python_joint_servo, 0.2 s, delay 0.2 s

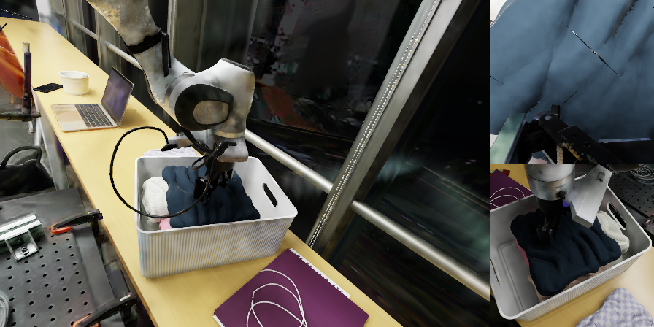R joints 0 26 -1 -117 0 143 62, 596 -3 129, 0 0 -100, 89 46 0, 79. Camera 292 -411 548, 60 63 -49, 78 -58 21
arm.servo_j([0.005, 0.451, -0.012, -2.046, -0.007, 2.491, 1.089])
arm.gripper.move(0.079)

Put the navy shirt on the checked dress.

arm.servo_j([0.011, 0.448, -0.019, -2.046, -0.009, 2.486, 1.088])
arm.gripper.move(0.076)
